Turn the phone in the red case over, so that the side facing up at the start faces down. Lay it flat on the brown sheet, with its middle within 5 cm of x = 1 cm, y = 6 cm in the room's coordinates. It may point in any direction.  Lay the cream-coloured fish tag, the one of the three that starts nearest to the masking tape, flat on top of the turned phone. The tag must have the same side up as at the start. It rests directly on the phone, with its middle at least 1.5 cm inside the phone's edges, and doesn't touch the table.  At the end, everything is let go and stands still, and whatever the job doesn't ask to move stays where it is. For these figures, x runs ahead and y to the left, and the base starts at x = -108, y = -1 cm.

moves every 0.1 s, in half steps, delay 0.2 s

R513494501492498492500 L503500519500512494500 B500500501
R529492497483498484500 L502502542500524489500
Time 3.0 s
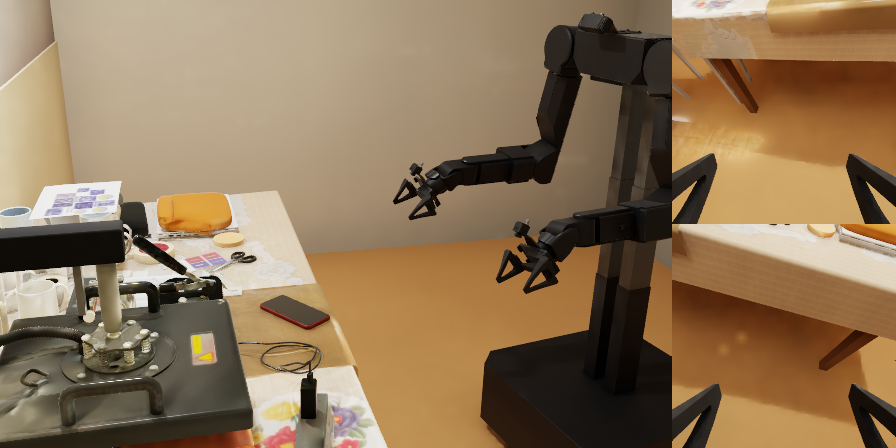C520 R548684777421556476461483590099e654657829 L602685648429555457459516590099e711657689

R536480506480498481500 L503492549498532488500
R542478509477498477500 L510494560499536487500
R540472508476498479500 L514498564499538487500
R542472509476498479500 L515500569500538485500
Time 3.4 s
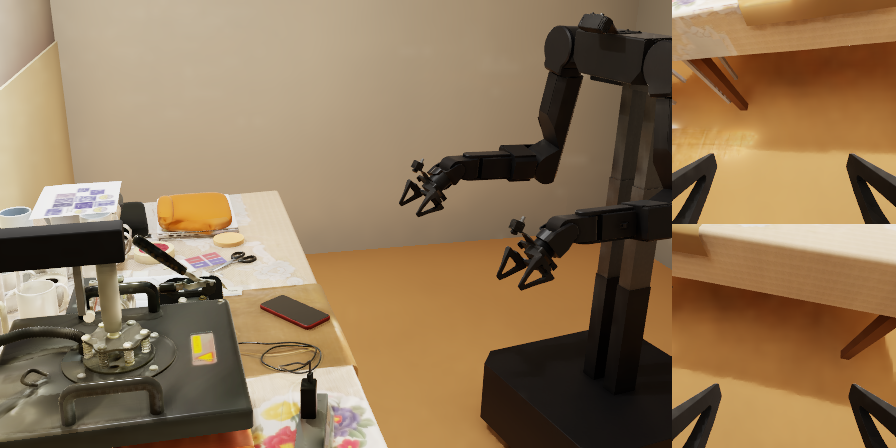C520 R555682776431563465458504591099e657658830 L602685655428563471478519596099e713656685

R542476509476498479500 L514498566500538485500
R543478507476498479500 L511496567501538487500
R543478507476498479500 L511498563497538486500
R543476505474498479500 L508494564500538485500
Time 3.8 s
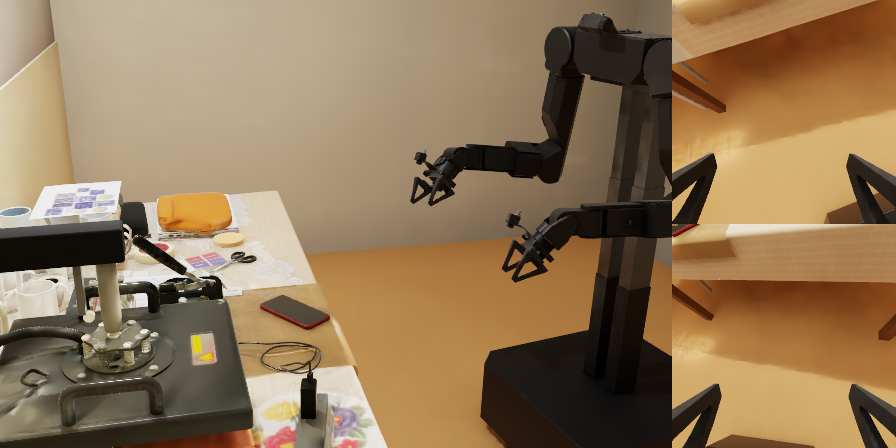C520 R564677777443566451459529587099e662658832 L605686667432572490505518598099e716653679

R543478505477498477500 L505492565501538487500
R544478503477498477500 L495482559498538490500
R546478499472498478500 L497482559498538488500
R545478501472498478500 L499484560500538489500
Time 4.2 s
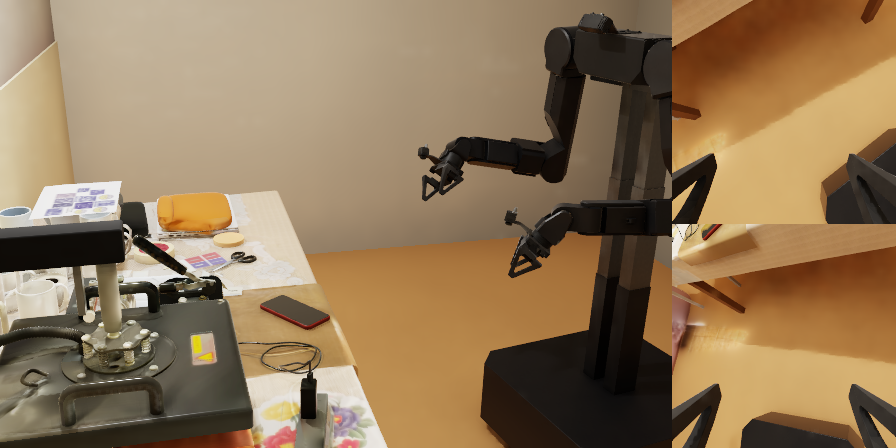C520 R572672778456565438463550578099e666658833 L609688680442581508532514594099e714651674

R542482502477498477500 L501488559500538489500
R539482501480498481500 L501490555499536487500
R524490499487500490500e512494524 L497494533499522493500
R512500498e501490533 L497498527500520496500
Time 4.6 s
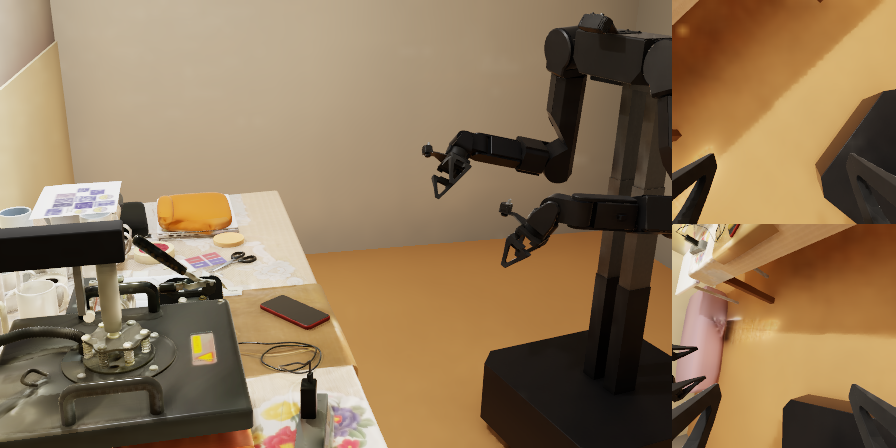C520 R581668778468559426472569567099e670657834 L611686692455587522556508582099e709649670

R511506500505496498500 L506504533500522489500
R506500496 L501502533499522491500
R506498492 L495498522502516496500
R505500493e493494521 L500500522502512494500
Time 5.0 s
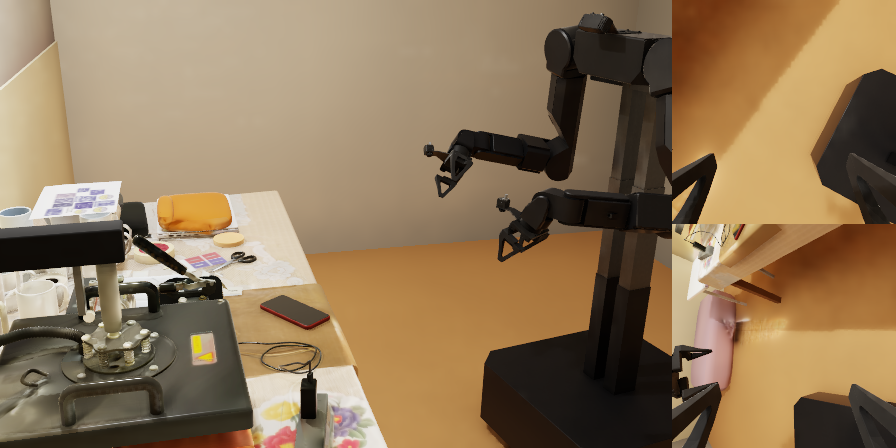C520 R581668779467558426474570566099e670656838 L611685698463589527567506574099e704648668

R504500495e494492526 L502502522500512494500
R506504502 L497500523502512496500
R502504501 L497498523502512496500
L497500523502512496500
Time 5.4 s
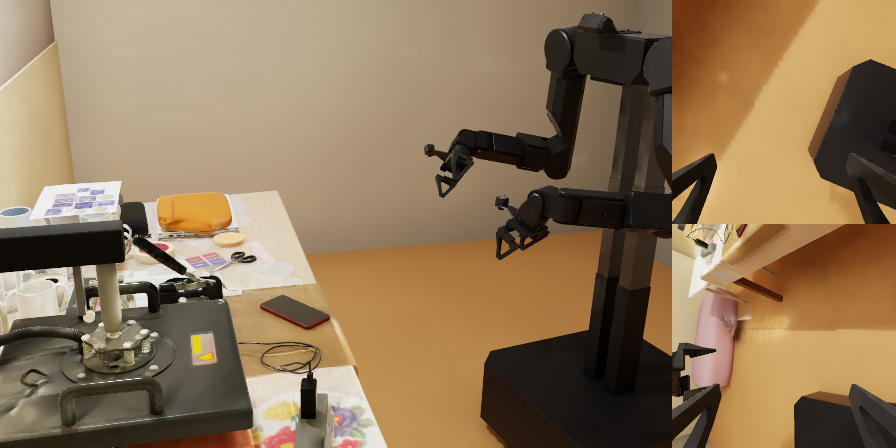C520 R582667778468558425473570566099e670656839 L612686700468590529572503570099e702647667

Re496492520 L496498526503512497500
Re495492522 L495500522501510498500e480488485
R504502502 L494498515502506501500e485490485
L498498506
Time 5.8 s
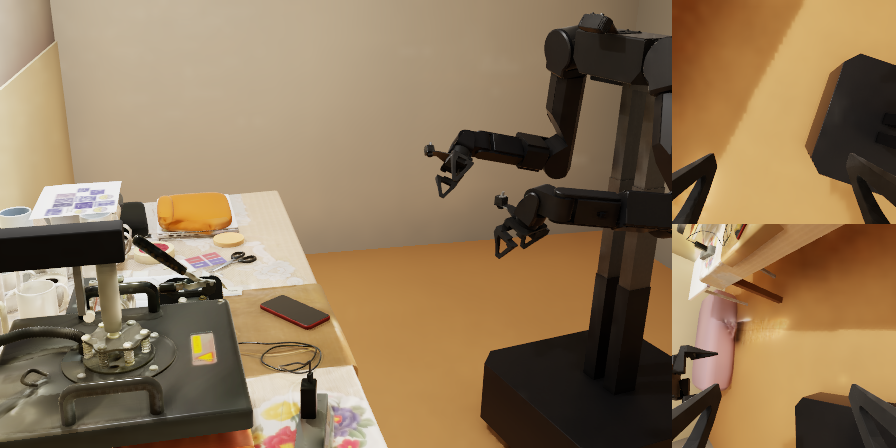C520 R582668778469559425474570566099e669655841 L612686704473591531576500565099e699646666

L500500496
hold
B505499501
B510498501
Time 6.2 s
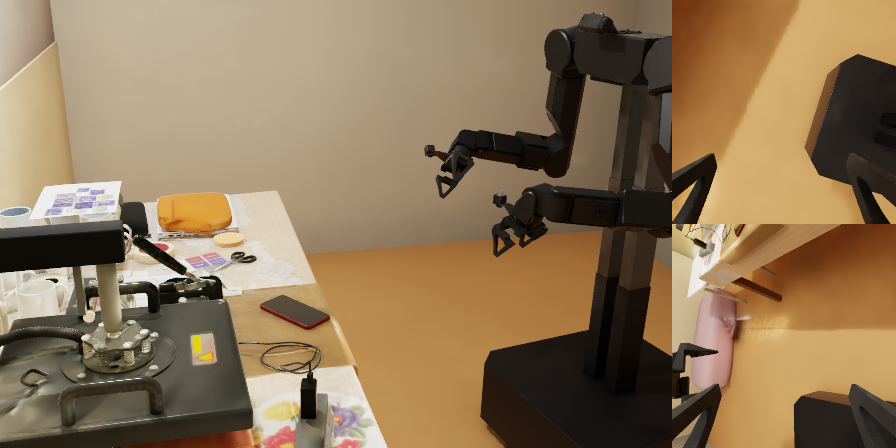C520 R582668778468558425474570566099e669655842 L612686705473591532577500564099e698646665

B515498502
B518497502
B519497502
B520497503
